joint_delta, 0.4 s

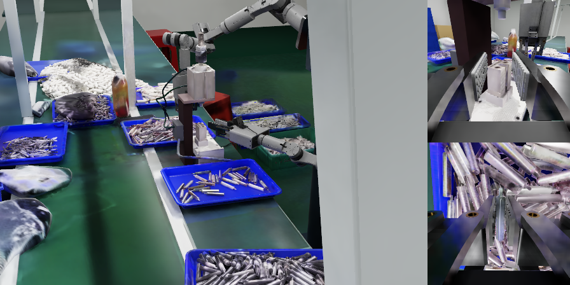R joints -50 61 68 -97 59 110 -57, 451 -309 75, -1 0 -100, 97 25 -1, 10. L joints 75 101 -50 -87 32 -2 -45, 413 -31 163, 53 -85 1, -85 -53 1, 28. Camera 901 1625 851, -26 -88 -40, -96 28 0

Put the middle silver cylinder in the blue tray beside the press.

R496501499505499494494490 L500500500500500500500501
